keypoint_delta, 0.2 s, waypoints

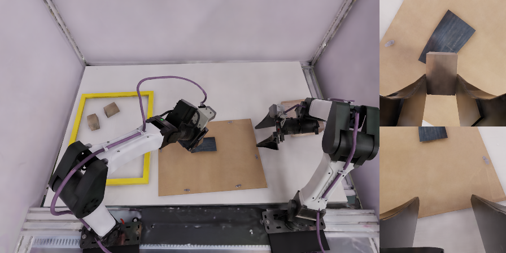R 249 790 425, -93 35 7, 9 2 100, 76. L -8 761 392, 45 81 38, 64 1 -77, 39. Camera 856, -2 86 51, 100 3 0

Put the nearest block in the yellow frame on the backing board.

R500500500500500505499499496 L559508526497499478559501426
